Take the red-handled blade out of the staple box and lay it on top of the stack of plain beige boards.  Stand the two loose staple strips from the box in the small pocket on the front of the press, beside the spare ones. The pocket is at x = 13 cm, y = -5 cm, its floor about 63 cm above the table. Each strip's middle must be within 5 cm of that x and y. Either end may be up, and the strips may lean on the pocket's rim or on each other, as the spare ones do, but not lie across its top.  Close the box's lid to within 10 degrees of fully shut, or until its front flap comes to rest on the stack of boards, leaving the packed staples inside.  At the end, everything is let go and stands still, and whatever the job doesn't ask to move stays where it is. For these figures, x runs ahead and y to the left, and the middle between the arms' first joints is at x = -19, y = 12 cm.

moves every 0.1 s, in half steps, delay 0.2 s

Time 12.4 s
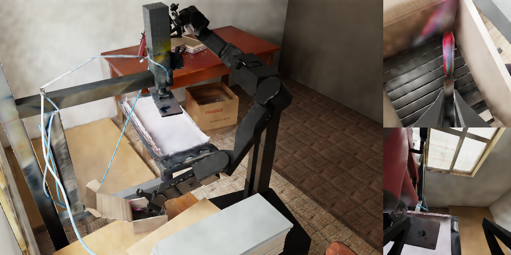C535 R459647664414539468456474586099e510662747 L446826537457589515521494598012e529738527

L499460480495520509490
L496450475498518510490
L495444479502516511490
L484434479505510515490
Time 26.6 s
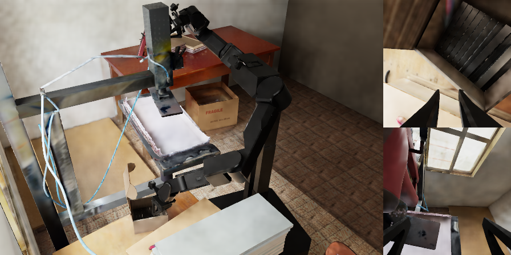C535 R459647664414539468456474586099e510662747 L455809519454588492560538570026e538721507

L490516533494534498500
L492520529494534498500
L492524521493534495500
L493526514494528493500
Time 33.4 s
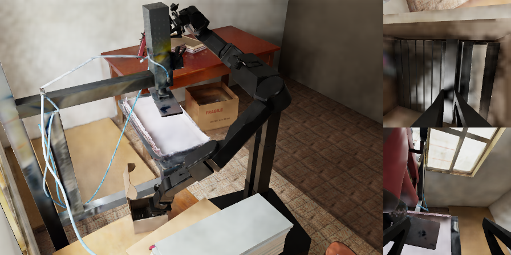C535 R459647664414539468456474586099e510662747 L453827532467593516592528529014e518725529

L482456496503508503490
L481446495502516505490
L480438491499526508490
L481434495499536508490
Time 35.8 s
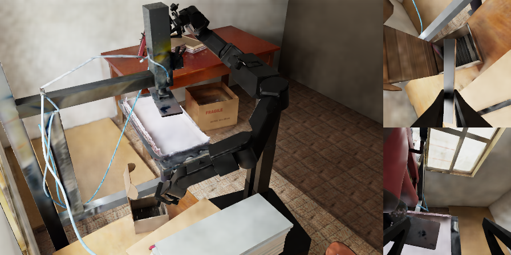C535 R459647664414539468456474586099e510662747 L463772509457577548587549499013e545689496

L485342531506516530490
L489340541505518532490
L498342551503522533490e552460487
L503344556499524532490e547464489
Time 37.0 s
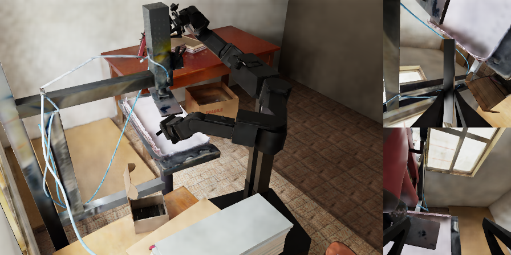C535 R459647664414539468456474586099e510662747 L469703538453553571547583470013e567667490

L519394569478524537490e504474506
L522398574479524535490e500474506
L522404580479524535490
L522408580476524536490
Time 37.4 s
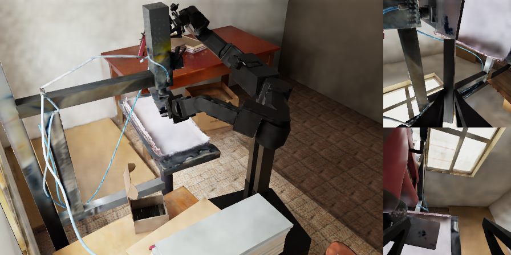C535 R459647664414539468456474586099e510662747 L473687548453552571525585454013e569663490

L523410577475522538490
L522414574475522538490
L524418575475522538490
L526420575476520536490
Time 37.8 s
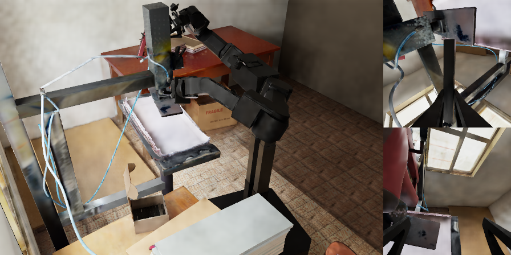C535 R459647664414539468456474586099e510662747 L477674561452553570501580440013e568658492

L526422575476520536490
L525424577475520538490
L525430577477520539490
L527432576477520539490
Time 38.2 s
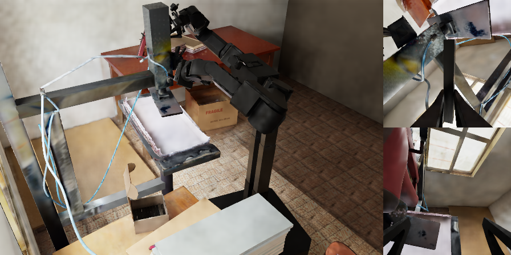C535 R459647664414539468456474586099e510662747 L480663573449553568478568430013e566652495

L526434575477518539490
L524434579477518539490
L523438583477518539490
L522440585477518539490
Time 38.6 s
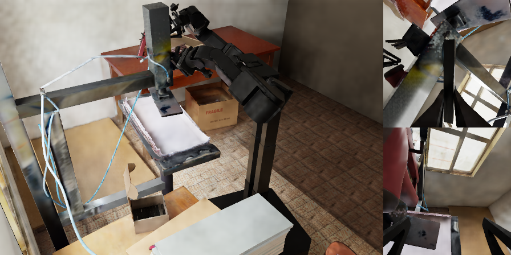C535 R459647664414539468456474586099e510662747 L483654585445550566457551425013e563645499

L519444588477518539490
L514444590477516539490
L507450596479516539490e460450556
L501452601479516539490e456450563
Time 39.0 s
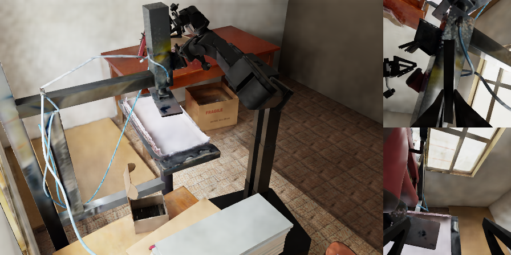C535 R459647664414539468456474586099e510662747 L484647598440546565441529425013e557638506

L495462607481516535490
L485460610481514535490
L479466603484510532490
L469472595486506531490
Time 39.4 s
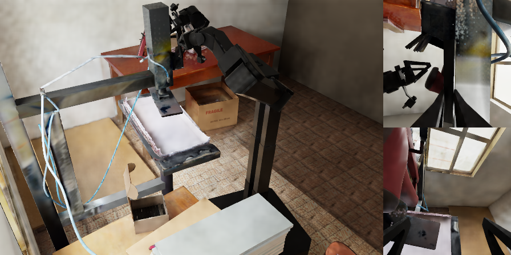C535 R459647664414539468456474586099e510662747 L483642617436540566429504429013e548630517

L469486584487504525490
L467496577486500520490
L469500555488496515490
L474502537491496512490
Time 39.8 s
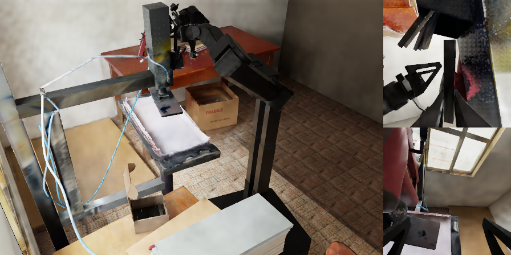C535 R459647664414539468456474586099e510662747 L478642634434536566426485434013e539624531

L481488517497496509490
L490482509498496506490
L495478507498498506490
L497478508498500506490
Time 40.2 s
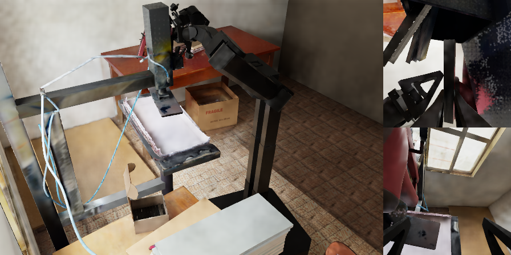C535 R459647664414539468456474586099e510662747 L474645640431536563428480433013e535622538

L497478508500500506490
L497478508500498506490
L500482506
L500488506
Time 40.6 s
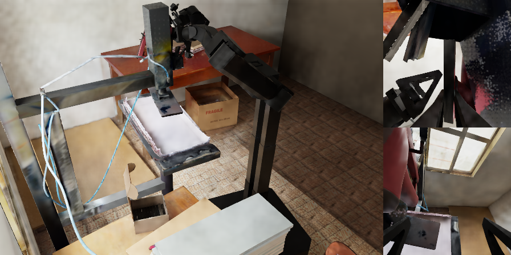C535 R459647664414539468456474586099e510662747 L473645640431536563429479433013e535622539

L497496501
hold
hold
hold
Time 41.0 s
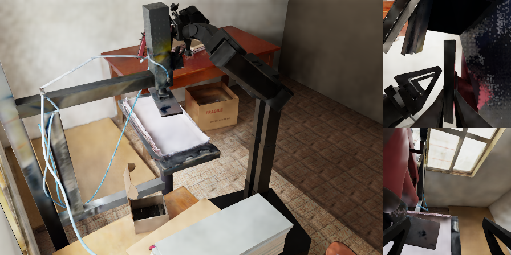C535 R459647664414539468456474586099e510662747 L473643640430535562429478433013e536621540

L500510500
L499518497498500499490
L501532496495502496490
L503540497496504494490
L505546498496504494490
L508552496496504494490
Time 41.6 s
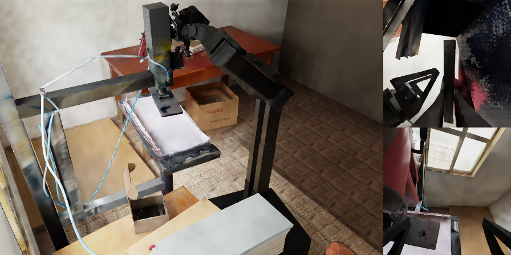C535 R459647664414539468456474586099e510662747 L472644640429535562430477432013e536621540

L508560495495504492490
L509570493493504489490
L506578489492502486490
L505586487491502484490
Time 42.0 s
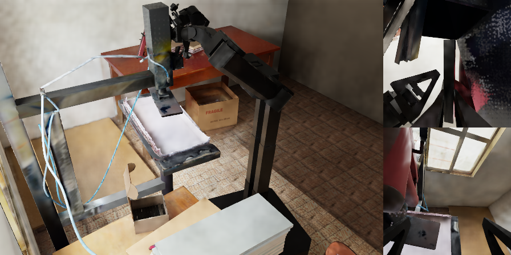C535 R459647664414539468456474586099e510662747 L472645640429532563430476433013e535622539

L505592487489502483490
L504598484490502481490
L503598486488502481490
L503604486487500478490
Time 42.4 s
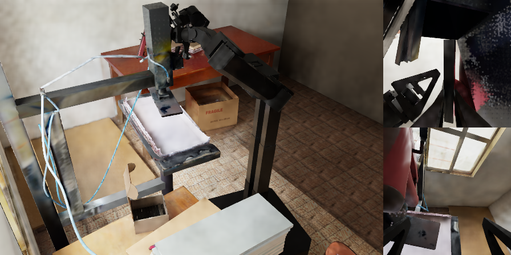C535 R459647664414539468456474586099e510662747 L472645640429529564429476433013e534622538

L504608484487500478490
L504610484487500478490
L502614484486500476490
L502620484484500475490
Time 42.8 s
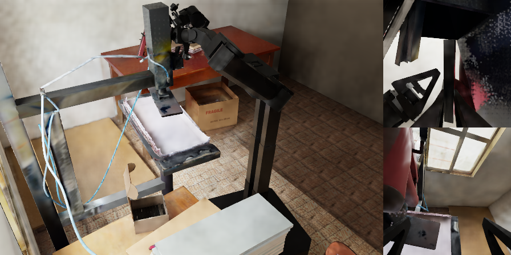C535 R459647664414539468456474586099e510662747 L472645640429528565429476434013e534623538

L502620484484500475514
L502620484484500475512
L502618484484500475510
L516542502497504490500
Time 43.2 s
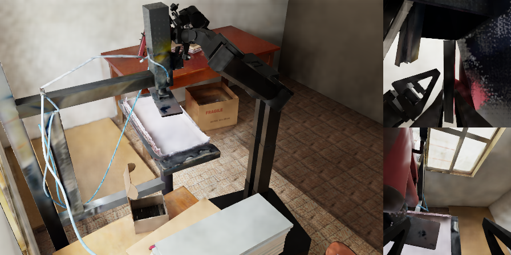C535 R459647664414539468456474586099e510662747 L471650638430532564429477433019e533624538

L519502507
L519502507
L513502505
L508502501
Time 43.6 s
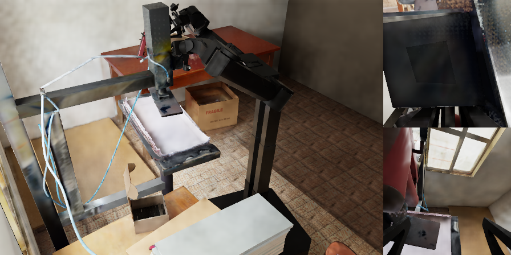C535 R459647664414539468456474586099e510662747 L471661637432540562428480434023e530627537

L504502500
hold
hold
hold
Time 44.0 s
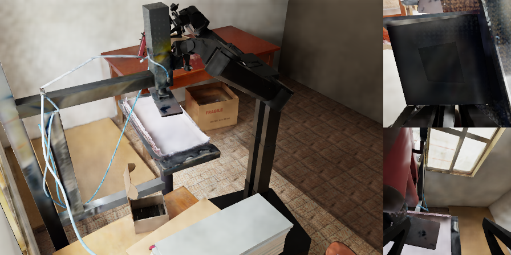C535 R459647664414539468456474586099e510662747 L472661637433541562427480435023e531626537

L508490490501498503500
L518480481
L536476471505498504500
L542476462507494505500
L546492451508492501500
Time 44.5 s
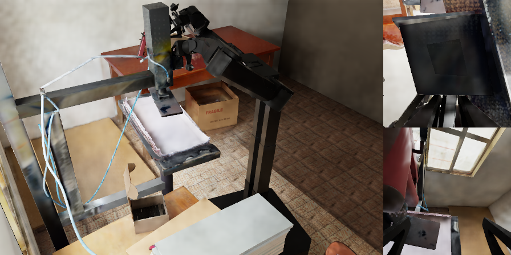C535 R459647664414539468456474586099e510662747 L475660636433540562427480434023e532626535

L545498442509490499500
L527500455507494498500
L510506450506490496506
L497514437507480492506
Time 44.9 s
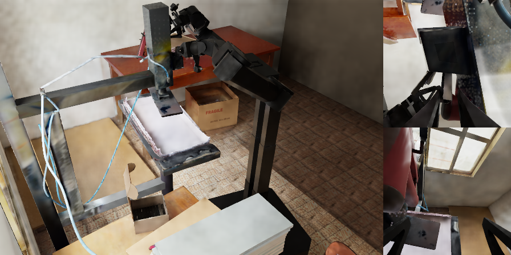C535 R459647664414539468456474586099e510662747 L482658626429536560432484429023e539627527

L497516433508480490500
L491516431510480491506
L483522430511476487506
L484526434509478486500
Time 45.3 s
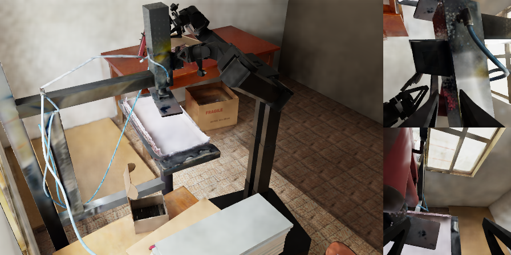C535 R459647664414539468456474586099e510662747 L483659615424537553440491420029e544629520

L481524436510480489505
L479528430511476487505
L479530435509478486500e518518475
L480528439509478486500e516516478
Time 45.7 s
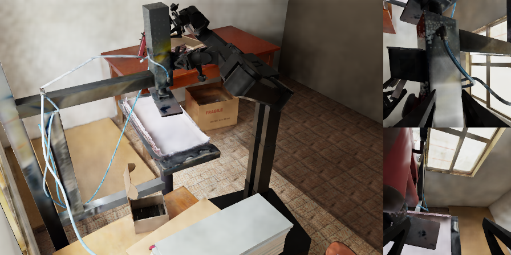C535 R459647664414539468456474586099e510662747 L480663603420541544453501412035e547633514

L474534431510474484500
L472526437510478489500
L469534433512476485500
L463534427513472483500
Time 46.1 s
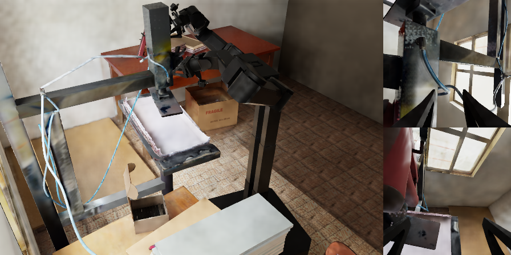C535 R459647664414539468456474586099e510662747 L477668593418545535465509407037e550636510

L463528433511474487500
L462530429514472486500
L463536427514472484500
L464534429513472488500
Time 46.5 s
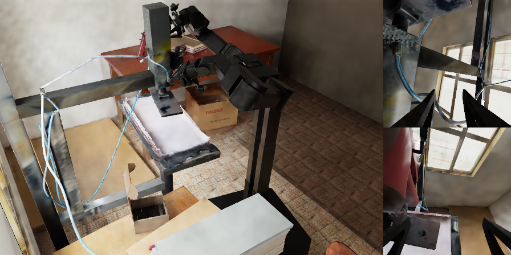C535 R459647664414539468456474586099e510662747 L474674582418551527480518404037e550641507

L465536427513472488500
L466540430514472484500
L466538430512472485500
L467538428511472487500
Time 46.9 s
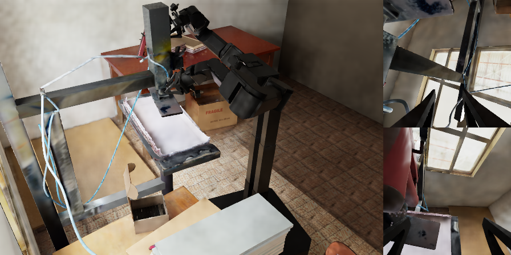C535 R459647664414539468456474586099e510662747 L469680572419556518496526404037e550645504

L469544427514472486500
L471546428514472484500
L472546426514472484500
L472544426514472486500
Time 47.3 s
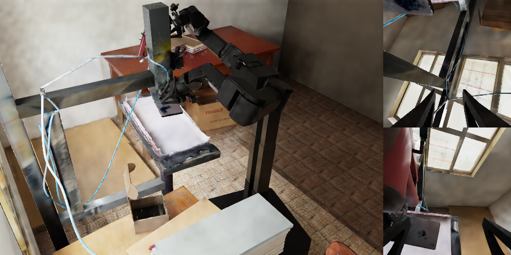C535 R459647664414539468456474586099e510662747 L465687562422562511513533406037e549650502

L476546427511472487500
L478548426512472485500
L477552428514472484500
L477550428514472486500
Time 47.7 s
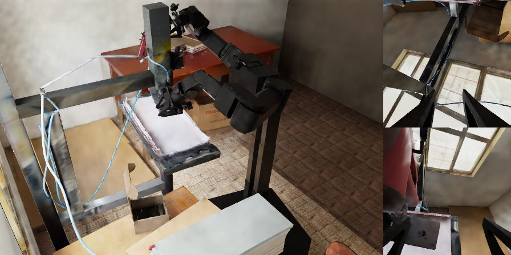C535 R459647664414539468456474586099e510662747 L462695551427568504530537412037e549655500

L480554427514472486500
L482554427513470488500
L484552428513472488500e500520494
L485556431514472486500e500518494
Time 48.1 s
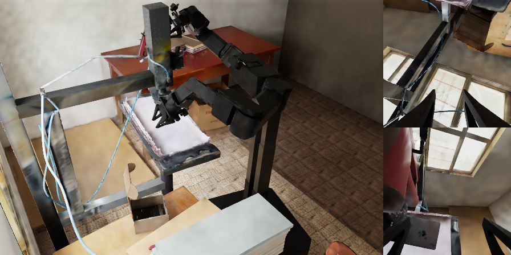C535 R459647664414539468456474586099e510662747 L459704542433574499545540421037e548660498

L487556421511470487500
L487558425513472488500
L493568427514472486500
L490566428514470486500
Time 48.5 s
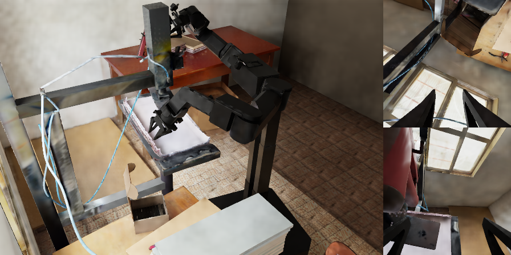C535 R459647664414539468456474586099e510662747 L456713532439579497559543432037e547664497

L491564431513470488500
L493566433513472488500
L496568437513472488500
L496568437513472488500
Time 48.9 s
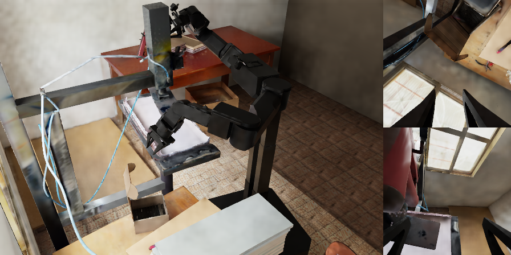C535 R459647664414539468456474586099e510662747 L455724522446584495572543446037e546670496

L498570442513472488500
L502572443513472488500
L502570448511474487500e486522503
L503572452514474486500e483522506
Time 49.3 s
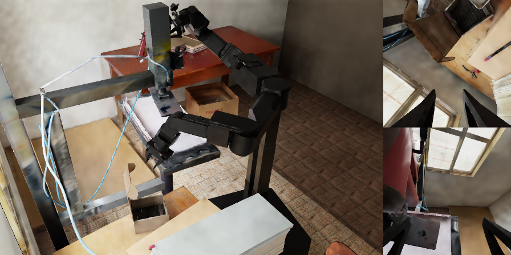C535 R459647664414539468456474586099e510662747 L455736513454589494583541462037e545676496

L505576451510474484500
L508580456511474487500
L511584459509474486500
L509578463511474487500
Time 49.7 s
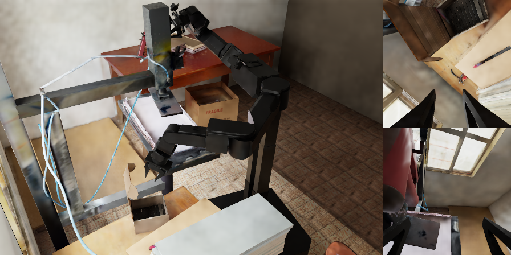C535 R459647664414539468456474586099e510662747 L456747506461592496590537479037e543681497

L508578467511474487500
L511584470509474486500
L515588471509476488500
L516588474509476488500
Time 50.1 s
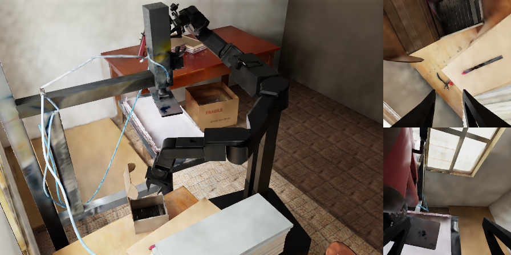C535 R459647664414539468456474586099e510662747 L458761502469595498595531495037e540688498

L515566478506482489500
L513564483503482491500
L513572488503482491500
L520590492505482487500
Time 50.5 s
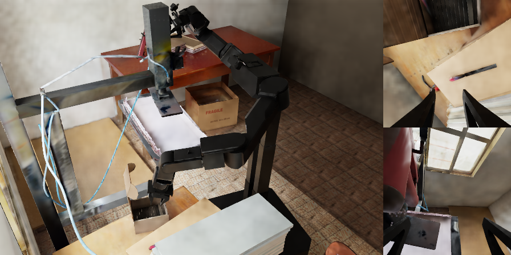C535 R459647664414539468456474586099e510662747 L460774499475597499596525508037e537695500

L521572490502486488500
L517562500503486491500
L517566506503486491500
L522582515507486488500
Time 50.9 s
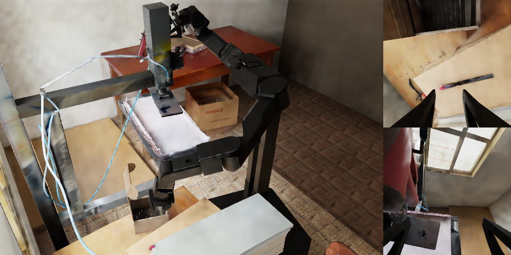C535 R459647664414539468456474586099e510662747 L462786499480598500597519517037e534702503

L524586534510490484500
L520574539509490486500
L514556537509492488500
L516552542510496489500
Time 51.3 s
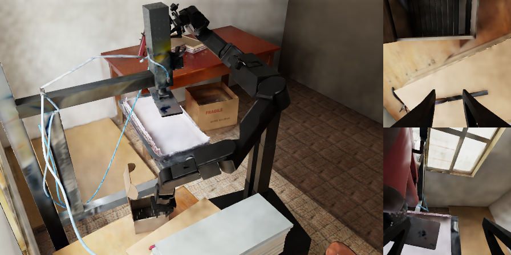C535 R459647664414539468456474586099e510662747 L464798505486599504596512524037e531708507

L516550549512496490500
L515542542510496491500
L513540547512498491500
L508538554514498492500
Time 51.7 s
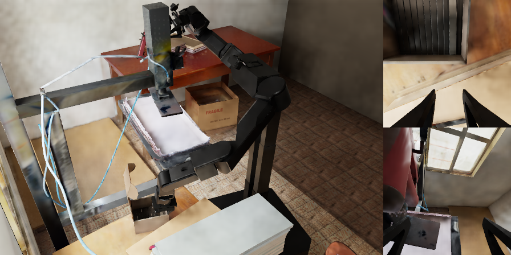C535 R459647664414539468456474586099e510662747 L466806515492599512596505526037e527713512

L510530536508496495500
L508532541510496495500
L507532545514496497500
L505538551516496497500
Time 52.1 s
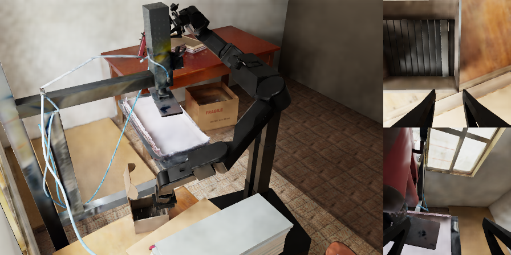C535 R459647664414539468456474586099e510662747 L466810525494598520596500526037e525717516

L502540552513496499500
L506532525505496498500
L506530513504494500500
L504530508504494501500
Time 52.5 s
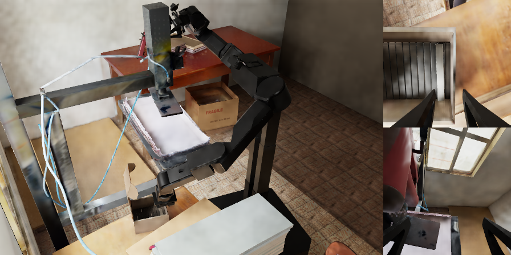C535 R459647664414539468456474586099e510662747 L465814535494595530596498527037e524721520

L509532512
L510532512501498498500
L509530505
L511530500498496499500
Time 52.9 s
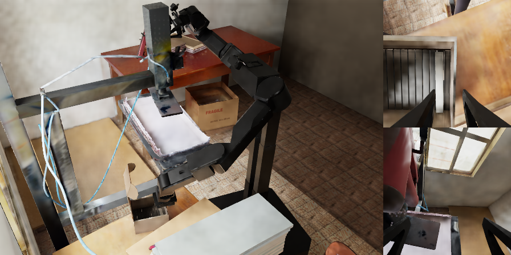C535 R459647664414539468456474586099e510662747 L464817538491594533596499529037e523723521

L512528496
L515528499
L509526499500498500500
L507526498
